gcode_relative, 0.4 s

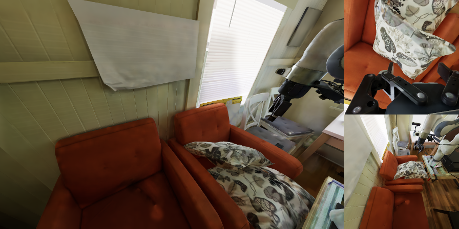R 392 37 293, 13 -2 -99, -36 93 -7, 87. Camera 256 663 548, 73 -45 -52, -50 -86 3

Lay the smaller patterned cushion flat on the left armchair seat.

G91 G1 X18.9 Y-40.9 Z-16.9 A-1.3 B4.6 C-15.8 S87.7
